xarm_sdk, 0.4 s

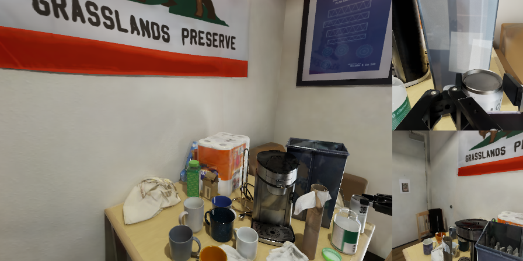R 412 -390 151, 99 10 -13, 10 -99 -4, 52. Camera 299 584 600, 76 -61 -22, -63 -78 0
arm.set_servo_cartesian([412.3, -389.7, 151.4, -163.9, -82.3, -10.2])
arm.set_gripper_position(515)

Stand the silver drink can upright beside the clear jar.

arm.set_servo_cartesian([413.4, -390.6, 151.2, -163.8, -82.4, -10.2])
arm.set_gripper_position(196)
